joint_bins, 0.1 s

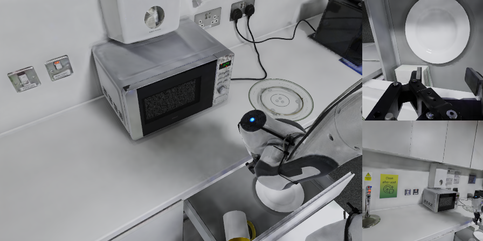R joints -15 -14 8 -163 -38 144 32, 347 -109 -7, -1 -42 -91, 12 90 -41, 65. Camera -6 468 869, 58 -35 -73, -52 -86 0

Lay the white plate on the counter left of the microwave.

125 132 129 124 115 135 135 187
